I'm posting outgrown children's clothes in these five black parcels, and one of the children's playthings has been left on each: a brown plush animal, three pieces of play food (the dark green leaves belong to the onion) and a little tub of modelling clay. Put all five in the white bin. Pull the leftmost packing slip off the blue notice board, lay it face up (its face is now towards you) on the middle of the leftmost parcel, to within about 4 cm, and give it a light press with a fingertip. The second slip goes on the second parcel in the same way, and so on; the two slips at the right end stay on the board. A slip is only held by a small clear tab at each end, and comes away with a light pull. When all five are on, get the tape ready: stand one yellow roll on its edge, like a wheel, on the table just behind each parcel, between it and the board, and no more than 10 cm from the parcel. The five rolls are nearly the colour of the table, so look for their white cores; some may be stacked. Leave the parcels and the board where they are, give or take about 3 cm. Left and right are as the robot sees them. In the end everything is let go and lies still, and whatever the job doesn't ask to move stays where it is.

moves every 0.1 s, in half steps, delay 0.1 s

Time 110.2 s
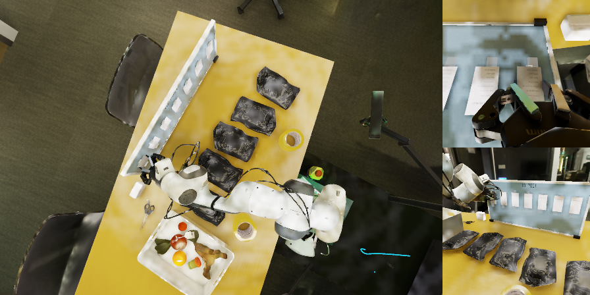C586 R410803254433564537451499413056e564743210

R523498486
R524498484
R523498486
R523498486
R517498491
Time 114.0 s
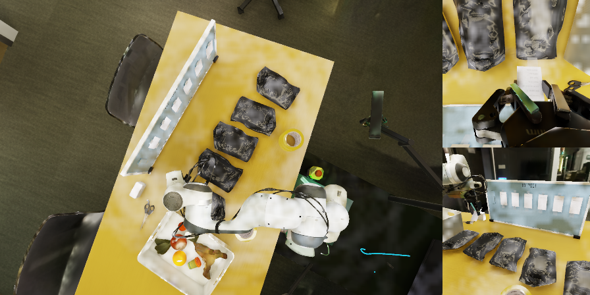C586 R453820225497600507446504416056e573736207

R521526452470496474490
R525528447469496472490
R533530441466494467490
R521522450468494474490
R525524447466496473490
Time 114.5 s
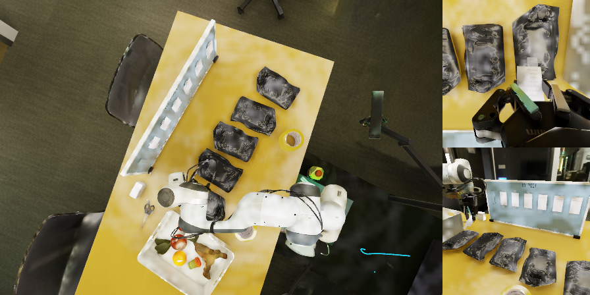C586 R464825217518598495446506416056e569739207

R533526441464496468490
R523518451468496476490
R525522445464496472490
R533524439462498467490
R522518448466498475490
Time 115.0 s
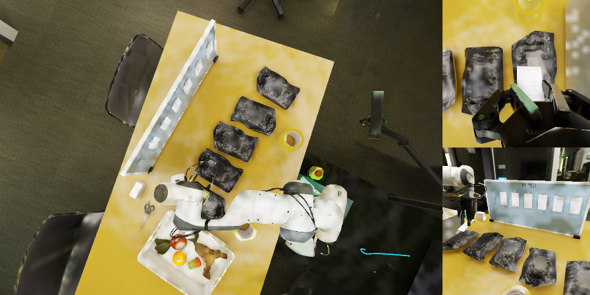C586 R474830210536592484446506416056e564743209

R518532449467498477490
R517538451469498478490
R517540451467498477490
R506530460471498485490
R495530469475500492490
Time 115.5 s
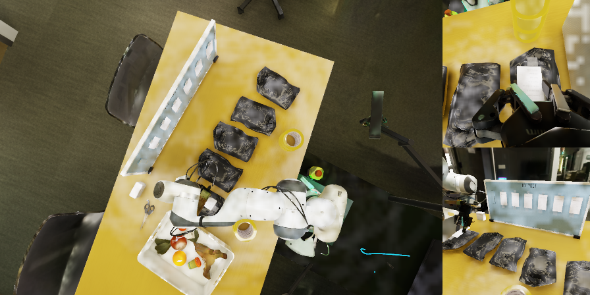C586 R481837204550583475446507416056e560748210

R486526477480500498490
R484524478481500500490
R481522480481500500490
R481518480482500503490
R479512481482500505490
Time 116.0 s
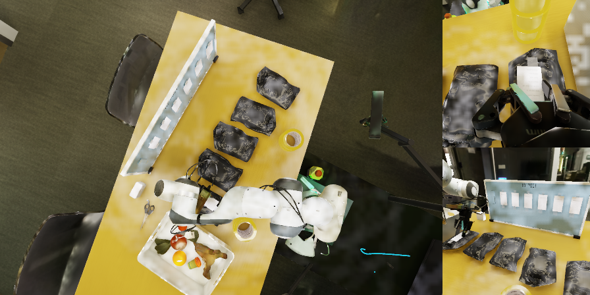C586 R482842203553581474446508416056e558750211

R477506480482500505490
R476502482482500505520
R476502482482500505520
R476502482482500505520
R477502487486500506513
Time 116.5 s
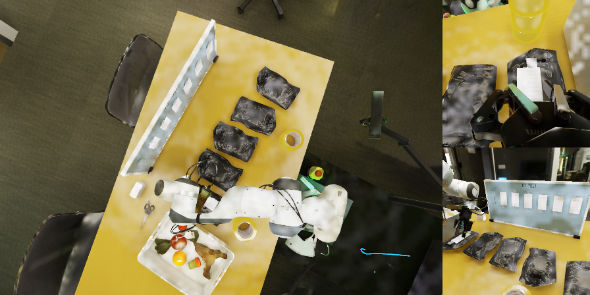C586 R481842202552580471446504416071e557751211

R484502491491500503505
R489502495
R495502496
hold
hold
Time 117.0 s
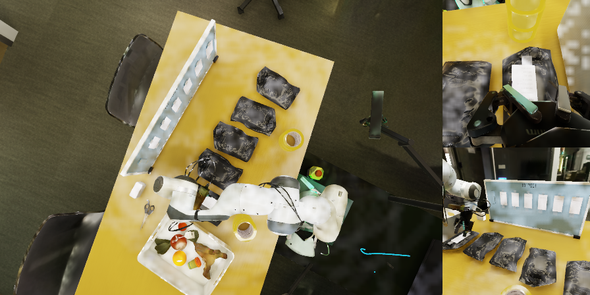C586 R479843201551580467446499416076e556753213

hold
R504498501
R504498501
R504484501
R504470501
R504470501502500499460
R508474500501500498460
R511480499501500498460
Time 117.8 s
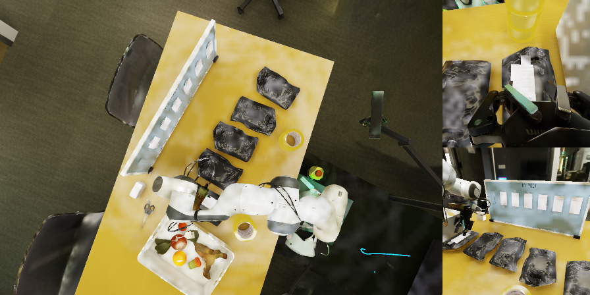C586 R478841201550580467446499416064e556753213

R513486498501500496460
R513486498501500496460
R513488498501500496460
R509488499501500498464
R507492498502500499473
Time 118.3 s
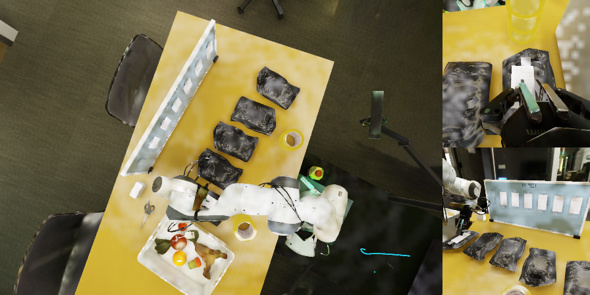C586 R478840201551580467447499415018e556753212

R505494497502500499482
R504500499502500499492
R504502499
R504504501
R503504503
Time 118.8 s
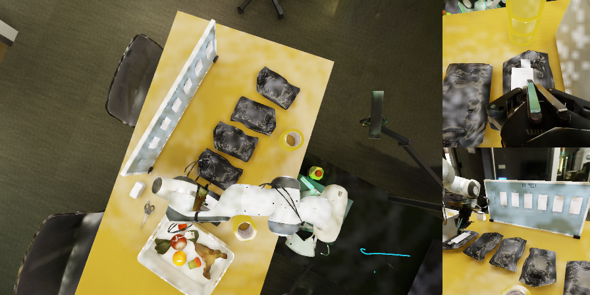C586 R479839201551579468447500415001e556752212

R503504503
R501502502
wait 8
R501508504
R502514507
R502514507
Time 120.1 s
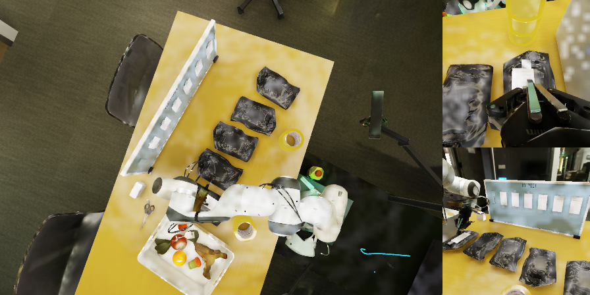C586 R480839201552579468447501416001e556752212

R502516507
R500518508
R498518508
R496518507
R494518506
